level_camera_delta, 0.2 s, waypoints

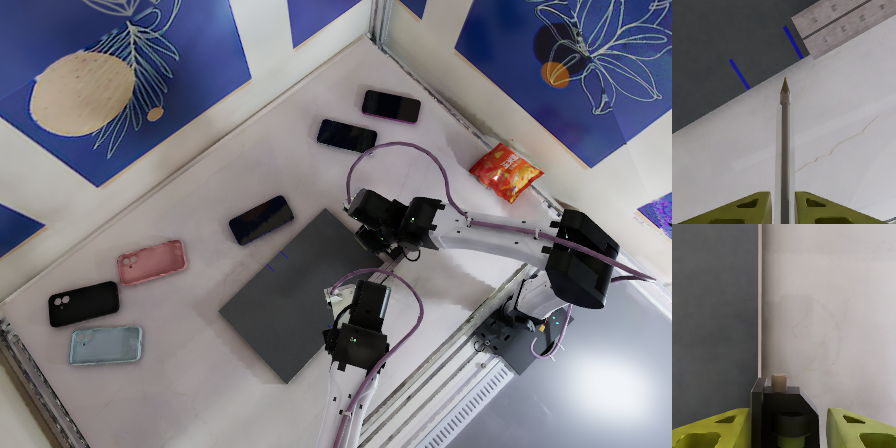R 77 929 270, -26 94 24, 69 0 73, 26. L 32 881 38, -3 99 11, 96 0 29, 7. Camera 999, 0 96 29, 100 0 0

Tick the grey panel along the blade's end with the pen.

R475479508492497508474 L499504501511493506493
